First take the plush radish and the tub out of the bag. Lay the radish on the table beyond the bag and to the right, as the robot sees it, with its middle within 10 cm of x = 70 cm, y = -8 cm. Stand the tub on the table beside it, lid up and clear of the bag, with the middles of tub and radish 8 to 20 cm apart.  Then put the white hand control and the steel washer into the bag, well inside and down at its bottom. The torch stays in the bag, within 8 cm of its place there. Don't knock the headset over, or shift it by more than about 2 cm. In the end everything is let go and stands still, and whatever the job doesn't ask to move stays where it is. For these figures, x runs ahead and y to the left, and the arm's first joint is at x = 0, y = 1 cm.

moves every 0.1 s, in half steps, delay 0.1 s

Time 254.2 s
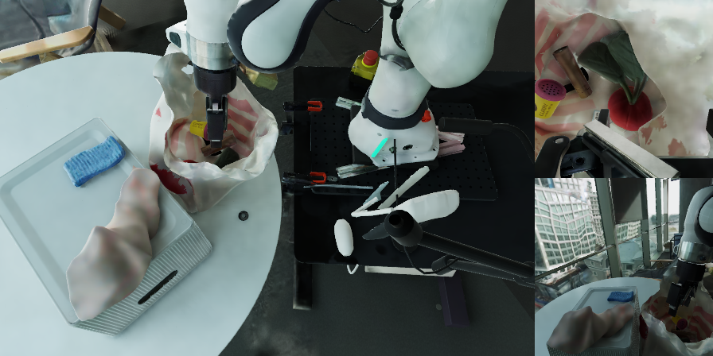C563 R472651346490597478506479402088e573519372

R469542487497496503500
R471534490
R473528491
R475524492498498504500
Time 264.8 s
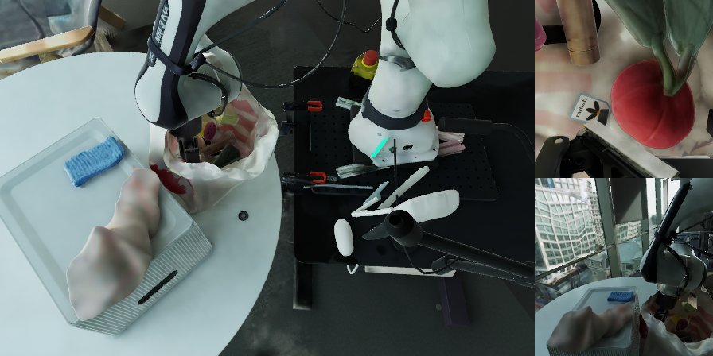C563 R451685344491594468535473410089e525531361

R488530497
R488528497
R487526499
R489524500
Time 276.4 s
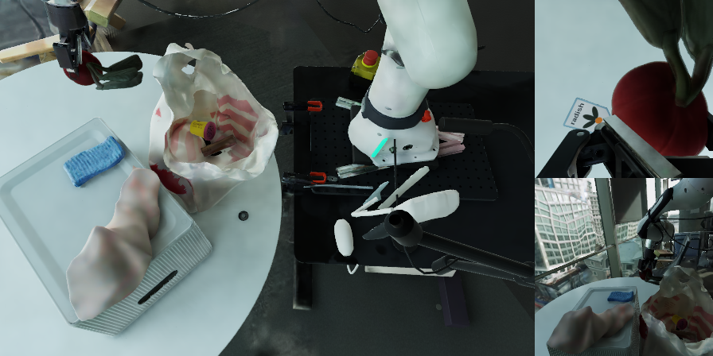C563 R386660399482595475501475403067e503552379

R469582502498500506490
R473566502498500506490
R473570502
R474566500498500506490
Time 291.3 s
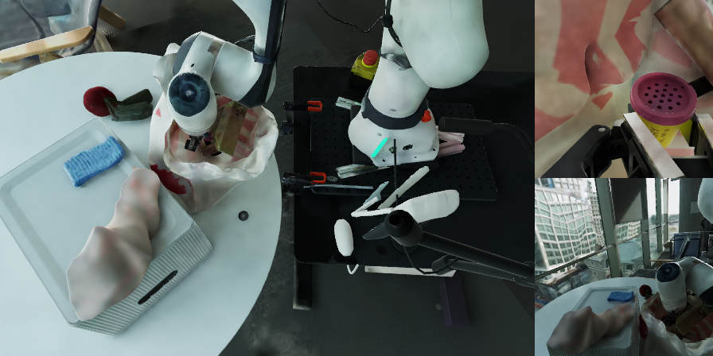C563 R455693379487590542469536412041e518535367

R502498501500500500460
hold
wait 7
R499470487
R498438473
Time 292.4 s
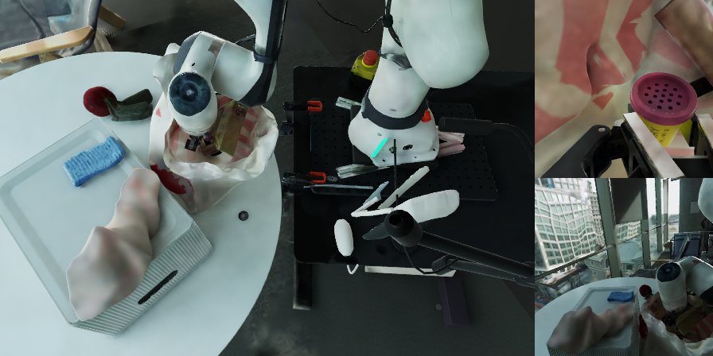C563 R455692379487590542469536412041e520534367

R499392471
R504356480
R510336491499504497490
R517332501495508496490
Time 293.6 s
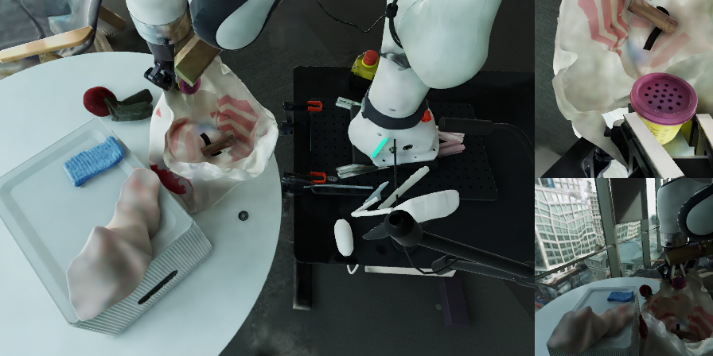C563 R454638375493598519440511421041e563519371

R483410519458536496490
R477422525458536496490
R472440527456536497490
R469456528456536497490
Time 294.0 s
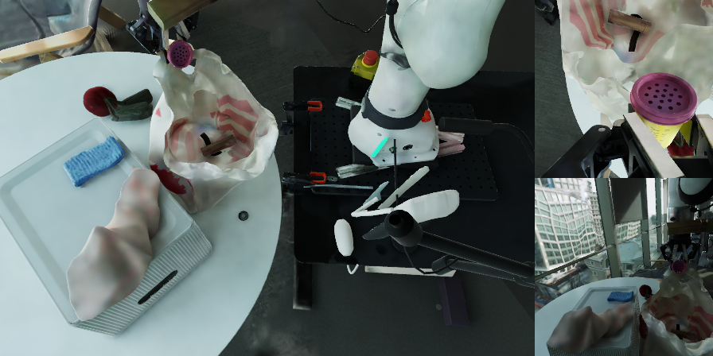C563 R453625379494600501424496435041e570519373

R466468529456536497490
R463476532456536497490
R454486538458536496490
R448494543458536496490
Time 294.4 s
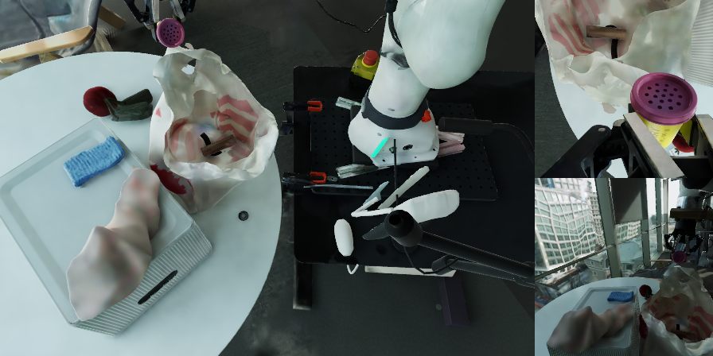C563 R450619384490598482413483454041e569519375

R441502549458536496490
R437508554456536497490
R433514559456536497490
R431516563458536498490
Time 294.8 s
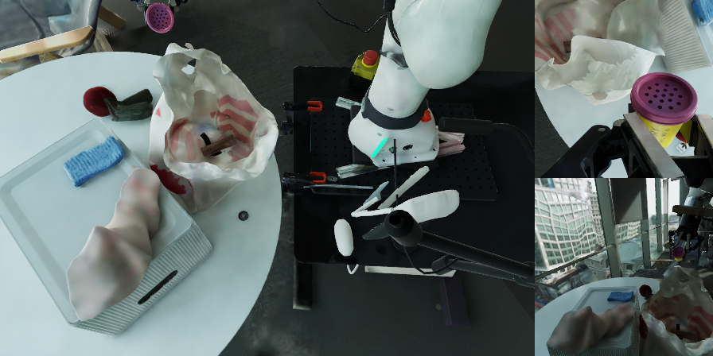C563 R445619392484592465406475478041e564519377

R431520563458536498490
R431524558459536500490
R434528555459536500490
R436532551458534502490
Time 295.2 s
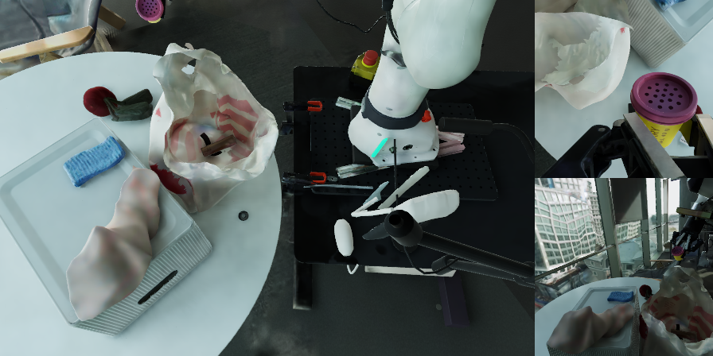C563 R439621401475584452404473504041e554520379

R439538549458534502490
R442542546458536502490
R444558546460536503490
R444572546460536503490
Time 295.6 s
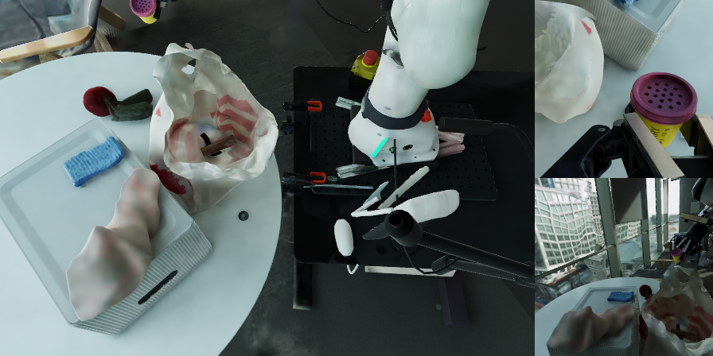C563 R434626407463573442407476529041e545523382

R453558535471524503490
R457568530472522504490
R460574525472524504490
R461568521474522505490
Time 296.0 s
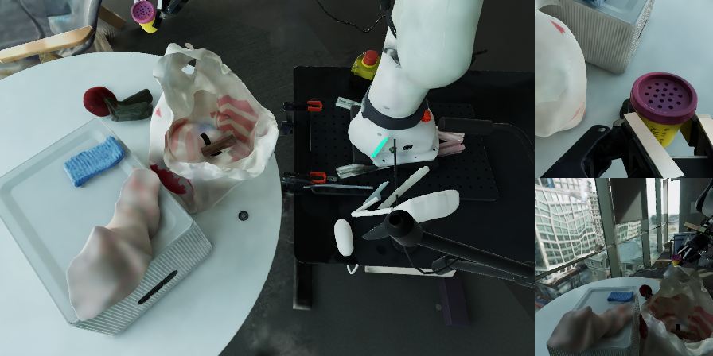C563 R431636412453564439414481547041e536527385

R467580517474524505490
R472590510472524506490
R475590507474524506490
R481596505472526506490
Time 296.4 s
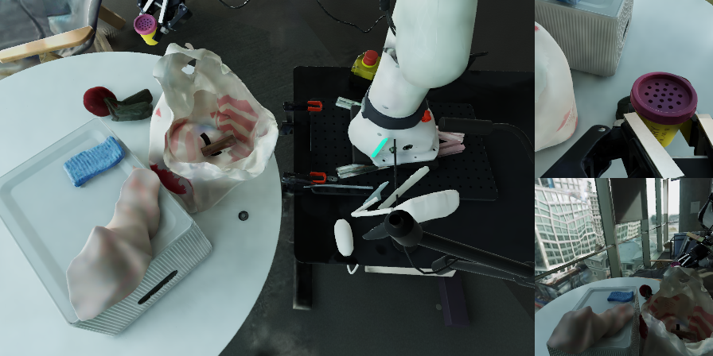C563 R429646413445556438421488560041e528531388

R482600506472526506490
R482594506474526506490
R482598508478522506490
R482600508480520507490
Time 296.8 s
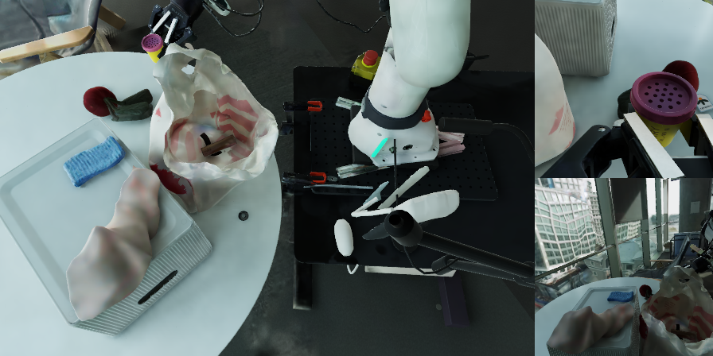C563 R428660413437548440429496571041e520538391

R482602508482518508490
R481602509488512508490
R478598512493506508490
R475586514497502507490
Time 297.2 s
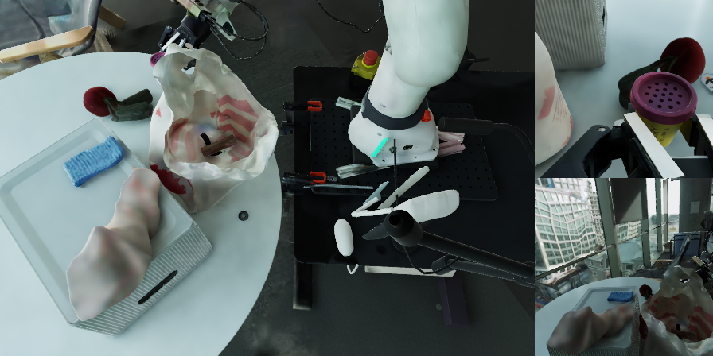C563 R429673412432544441435501576041e513545395

R472572515498502506490
R472562515500502506490
R475552514499502508490
R478544512499502508490
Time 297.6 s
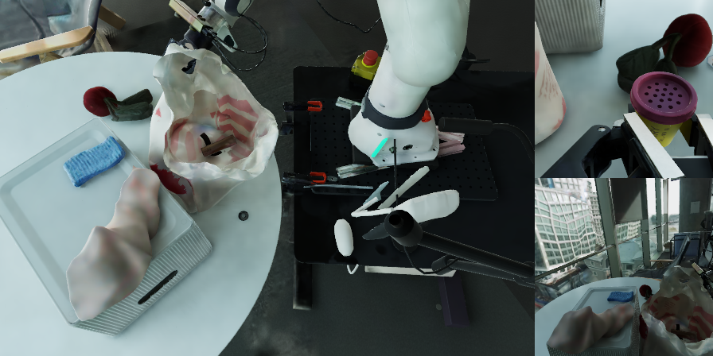C563 R429683413432544441435502576041e508552398

R480538511499502508490
R480536511497502507490
R480534511497502507490
R480534511499502508490
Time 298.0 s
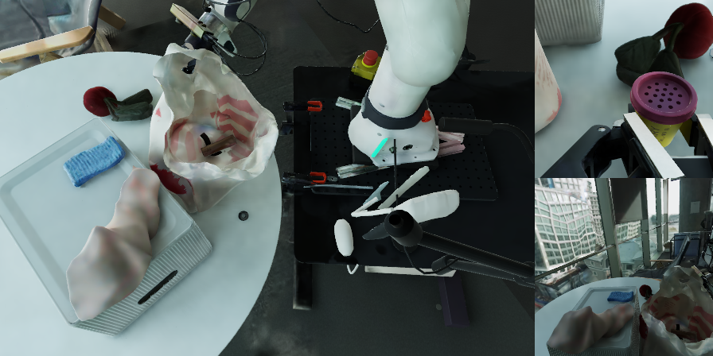C563 R428687413432543441435502576041e507555399

R480532511500502506490
R483526510500502506490
R481520509500502506490
R483516510499504508490
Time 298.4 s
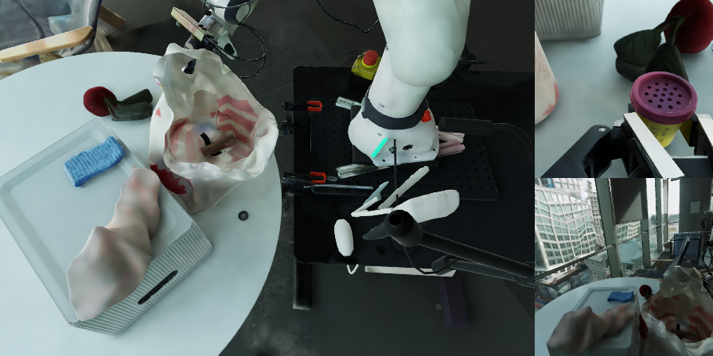C563 R428689413432544441435502576041e505557400

R483514510499504508490
R483516510499504508490
R486516507
R491512505
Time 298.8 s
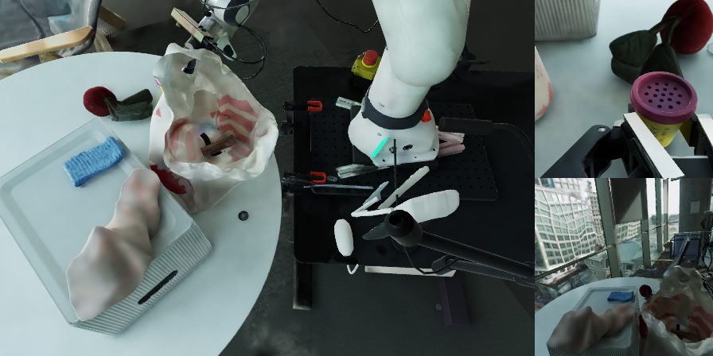C563 R427690414430542442436501577041e505558401

R495506502
hold
hold
hold
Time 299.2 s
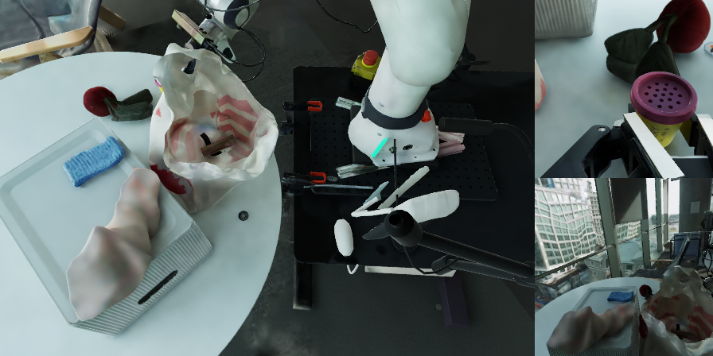C563 R426691414429540442436500577041e504560402

hold
hold
R503500499501500498540
R503500499501500498540
R503500499501500498540
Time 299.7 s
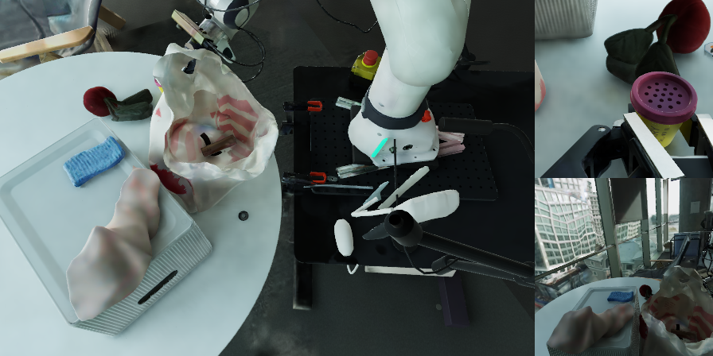C563 R426691414429540442436500577045e504560402

R503500499501500498539
R503500499501500498531
R503500499501500498522
R503500499501500498513
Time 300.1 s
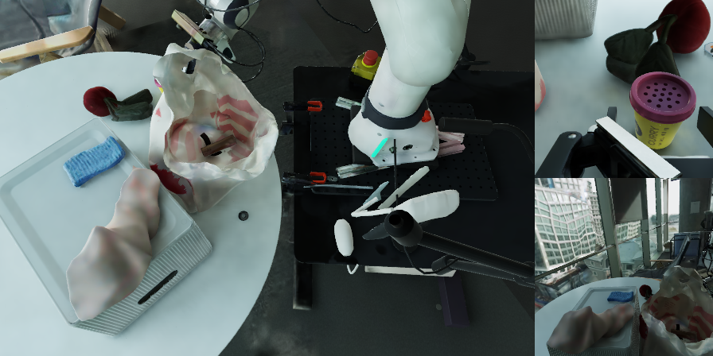C563 R426691414429540442436500577080e504560402

hold
hold
hold
hold
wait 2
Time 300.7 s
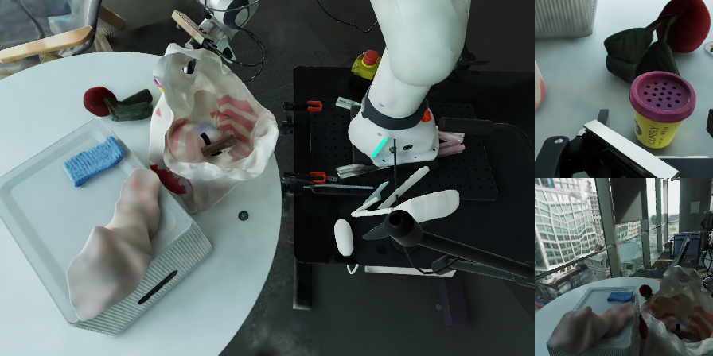C563 R426691414429540442436500577089e504560402

hold
hold
R500496500
R500496500
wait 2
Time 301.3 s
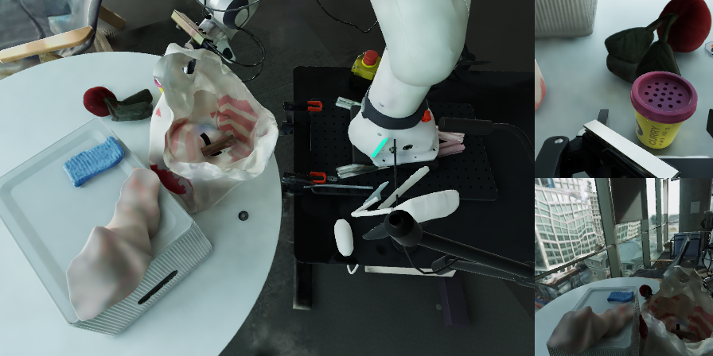C563 R426691414430541442436500577089e504560401

hold
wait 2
R502466501
R502434501
R504390495503496499500
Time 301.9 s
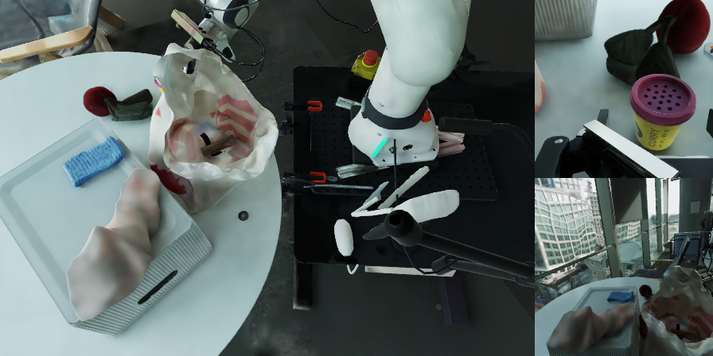C563 R426690414429541442437500577089e505558401

R508358490508494497500
R517344481520486493500
R525342471532480491500
R531346461541474491500
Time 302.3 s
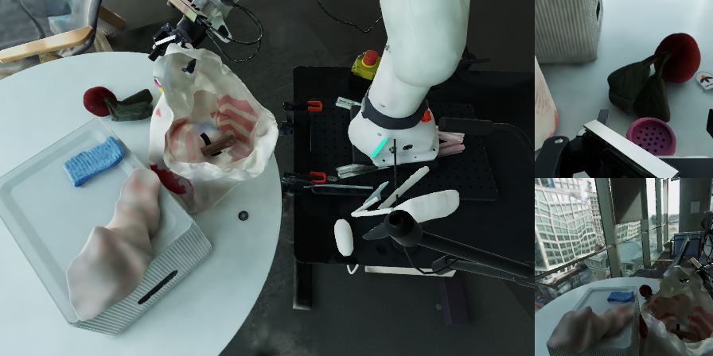C563 R426672414433545441433497574089e513546396

R535350456543472490500
R539354453543470490500
R540358454543470490500
R541368452542470491500
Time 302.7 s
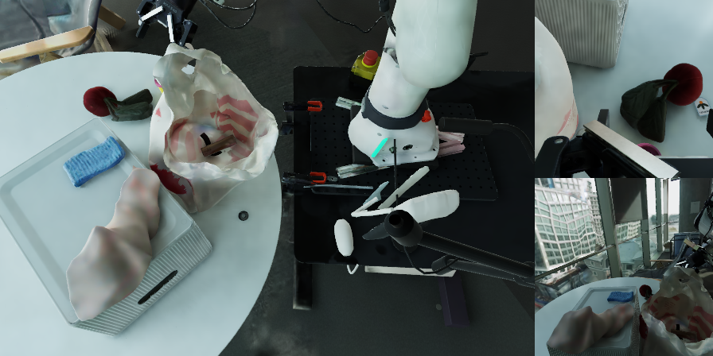C563 R429651409445562444422486561089e530530385

R544378451544470492500
R547394444544470492500
R549408438543470490500
R553428429541470491500
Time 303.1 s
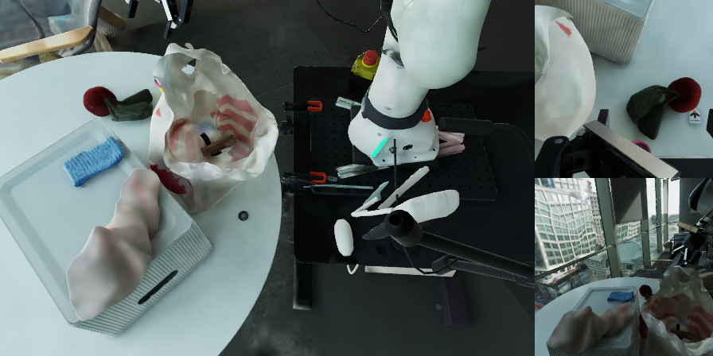C563 R434632402457577453413478544089e549521379

R554442427541472491500
R545464443531478493500
R548478440529480492488
R552488437532478491488
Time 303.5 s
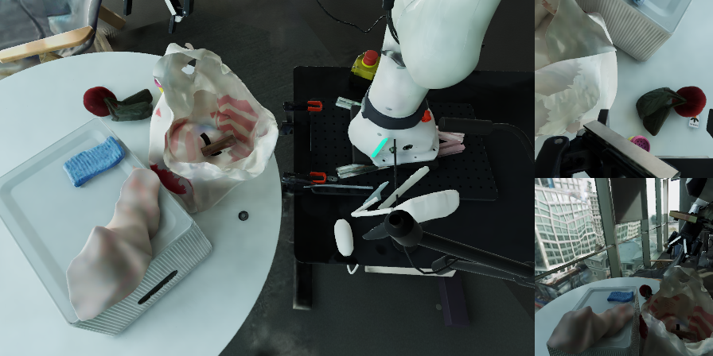C563 R440622391466587464407475527087e564519376

R547496444529480492491
R548500435529480492493
R551506432529480492493
R553512433530480491493
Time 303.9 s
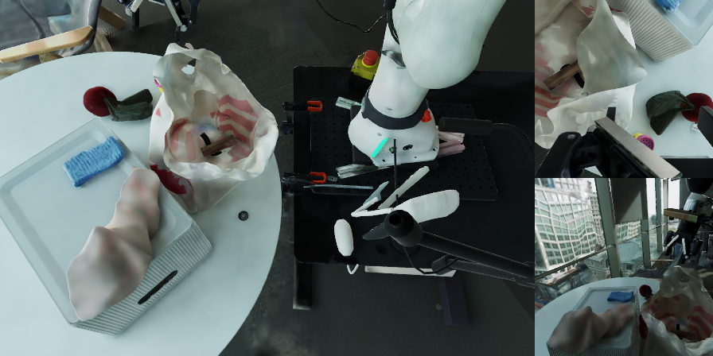C563 R446621382472593475404475513073e573519373

R555518430530480491492
R557520430530480491493
R557524428530480491495
R543518453523486492500
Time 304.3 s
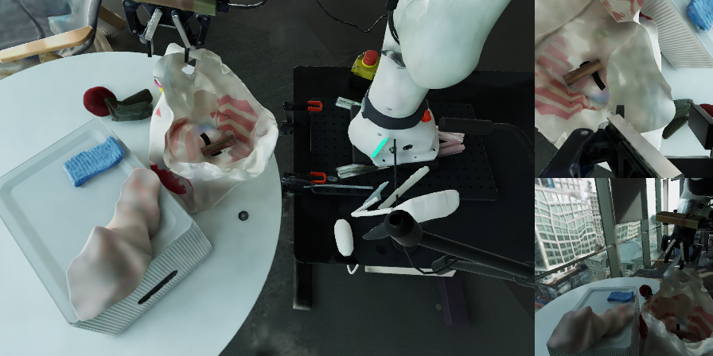C563 R453622370478597486403478499062e579519370

R541520452523486492493
R543522448523484492493
R550528436528482490494
R539522451521486491500
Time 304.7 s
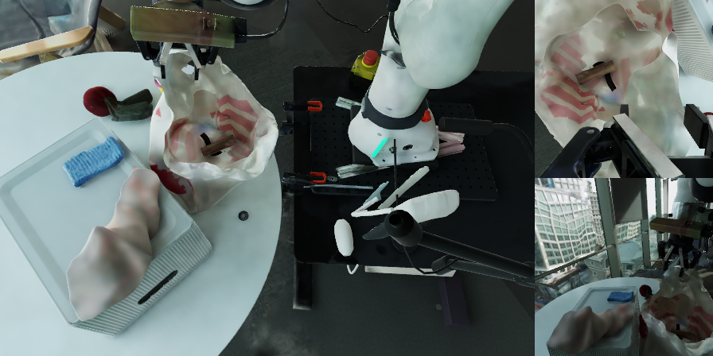C563 R459625360480598497403480489055e583520367

R542526450522486489492
R544528451524484488492
R548534440529482486493
R554540431527484487500
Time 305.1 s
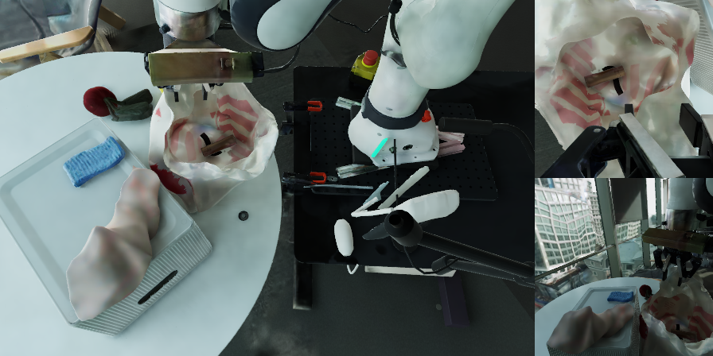C563 R464628351482598506403483480047e585521365

R553544429521488487500
R552548431516490487500
R539540451513494488500
R537546452512494487500
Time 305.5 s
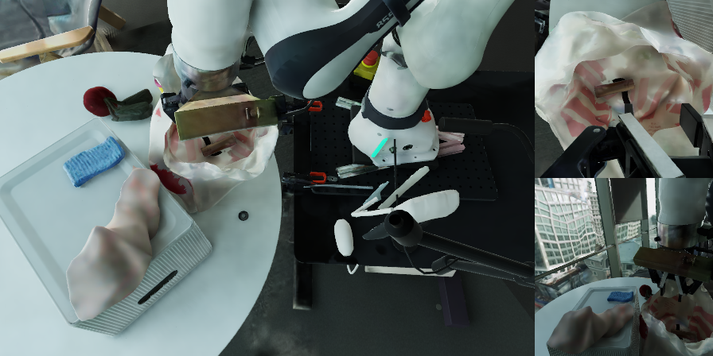C563 R471633339482597515405487472048e586521362

R535552447512494487500
R537560437510494487500
R529554445509496489500
R528558442507496488500
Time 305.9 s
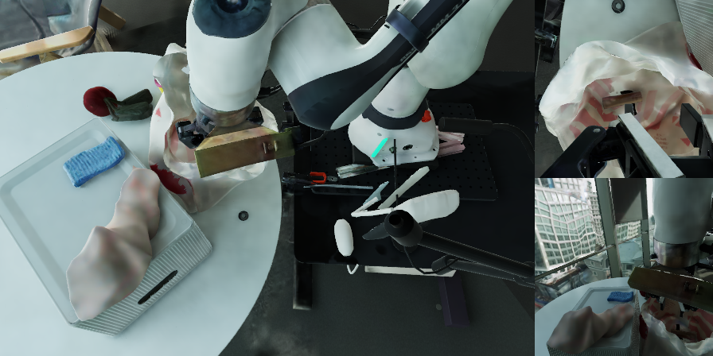C563 R476639332483597519405490470048e585521360

R525560439506494490500
R527568429506494490500
R521558437506494490500
R520564435506494490500
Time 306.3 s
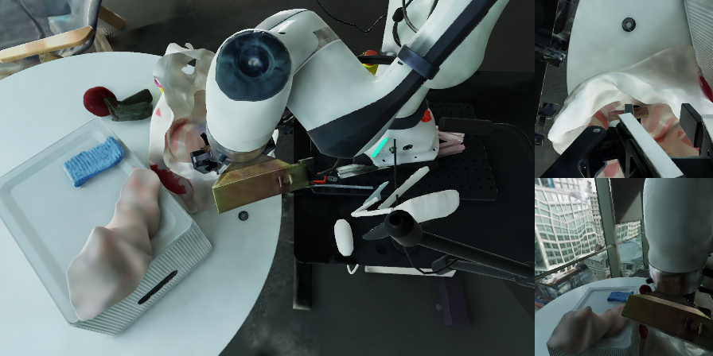C563 R482646324484596523406492467048e580520358

R518568434506494490500
R518576430507494488500
R513566441503496486500
R504578452501498487500
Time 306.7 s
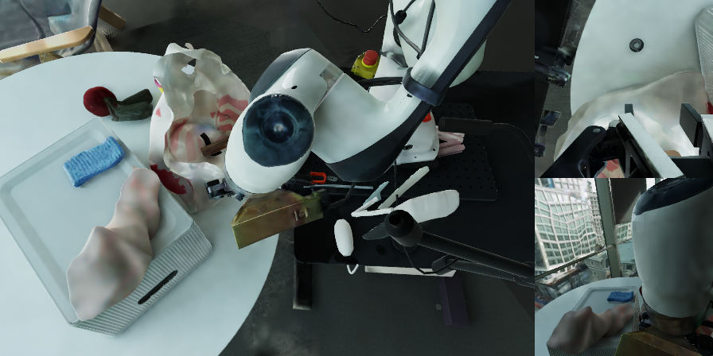C563 R486654317483595528407494464048e571520357

R497588466500498489500
R495604474500498489500
R498590478497500486500
R493594486495502485500
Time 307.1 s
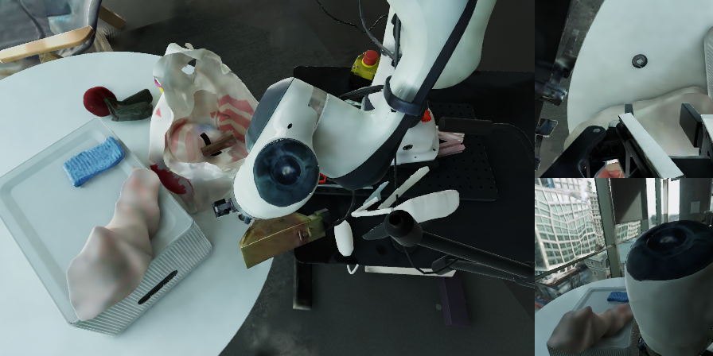C563 R487664314482594530408495462048e557521356

R484594498496502488500
R478600511497502490500
R482588508496502490500
R484584508496502490500
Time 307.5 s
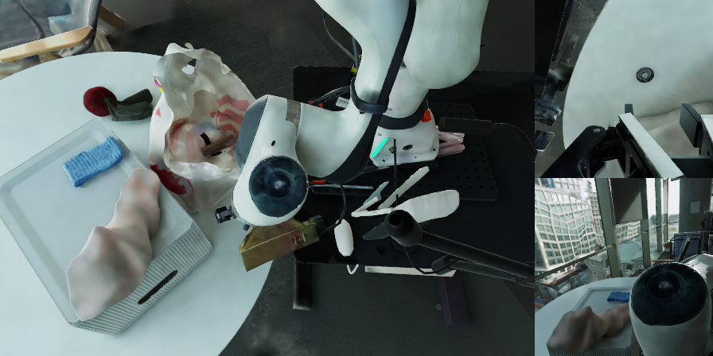C563 R486675316484594530408496462048e542524357

R485576505497502490500
R482568506499500493500
R484558502499500493500
R485552500
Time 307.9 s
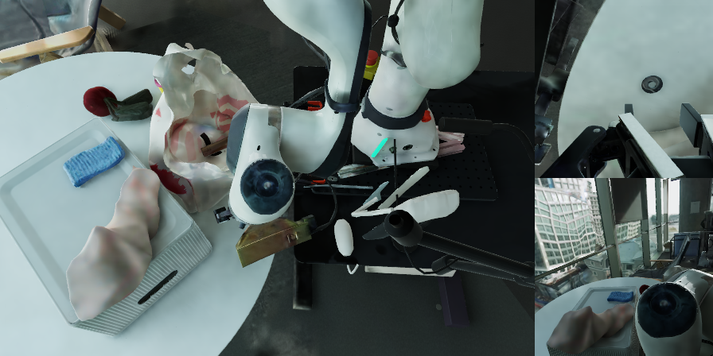C563 R485684319486595529407497463048e531528359

R485546500e453530487
R485540500e461526484
R486538503
R486534503
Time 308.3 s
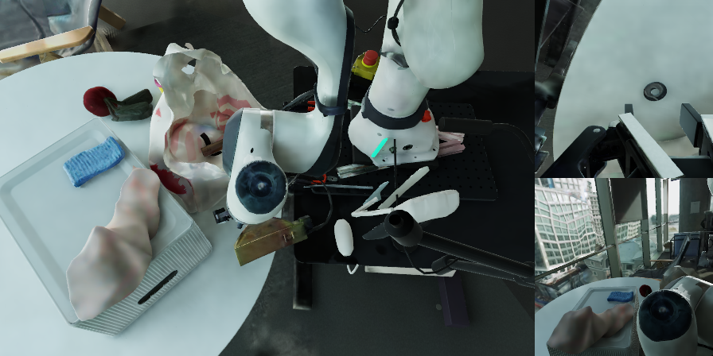C563 R485689320487595528407498463048e527530358

R485534505
R485536505
R486532503
R489528500e473520487
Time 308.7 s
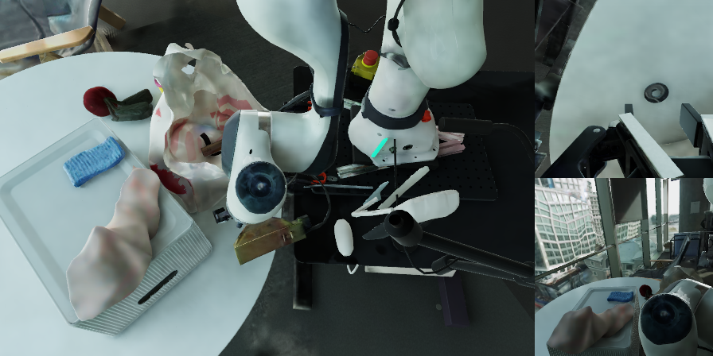C563 R484691321487595528407498463048e526531357

R490524498e477518486
R491520496
R491518496
R490518498
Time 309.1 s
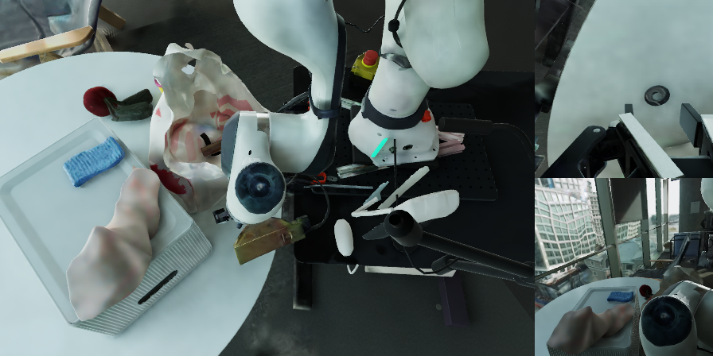C563 R484692321487595528407498463048e525532356

R491516501
R494514500
R497508501
hold
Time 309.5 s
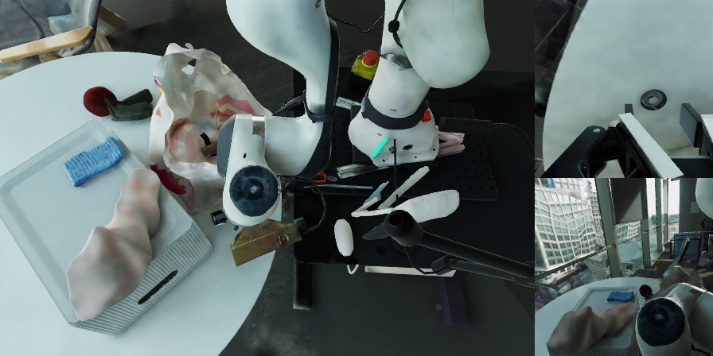C563 R483694321488595527407499464048e523534356

hold
R498496504
R500494504
R500494504
